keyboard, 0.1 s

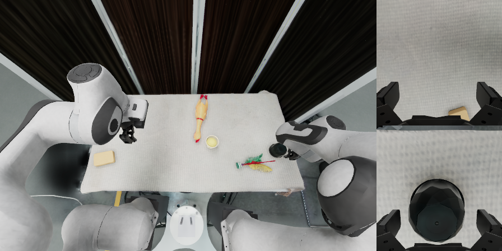R 520 819 222, 0 100 -1, 0 -1 -100, 85. L -212 581 237, 2 100 1, -8 1 -100, 85. Camera 896, 0 92 40, 100 0 0

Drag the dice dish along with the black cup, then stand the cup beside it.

R> f4
